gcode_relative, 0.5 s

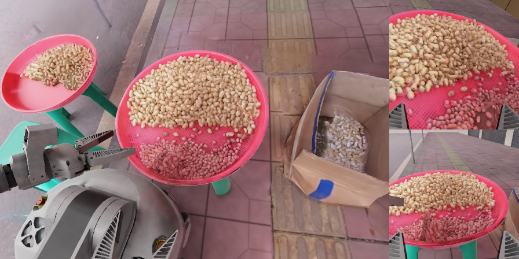R 352 -261 615, 92 -1 -38, 0 -100 1, 119. L 530 -78 559, 69 -45 -57, -36 -89 28, 119. Camera 385 -423 1054, 41 25 -88, 28 -95 -14

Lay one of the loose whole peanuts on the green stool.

T2 G91 G1 X32.5 Y26.5 Z0.8 A13.7 B-1.5 C-3.5 S119.0
